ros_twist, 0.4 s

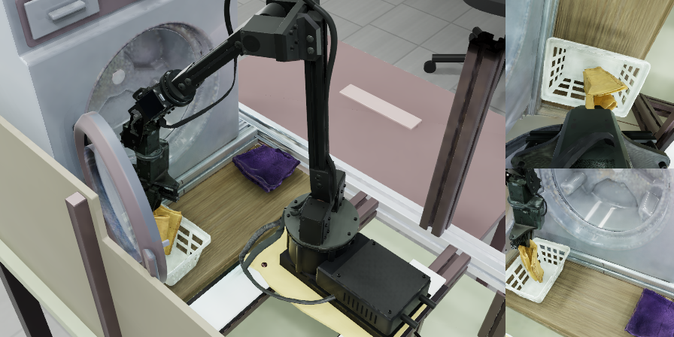R 230 117 131, -4 15 -99, -95 -32 -1, 9. Camera -330 465 805, 51 -52 -68, -71 -70 0

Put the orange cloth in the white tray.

twist: {linear: {x: -0.054, y: 0.003, z: -0.064}, angular: {x: -0.14, y: 0.23, z: -0.24}}
gripper: {position: 0.000}
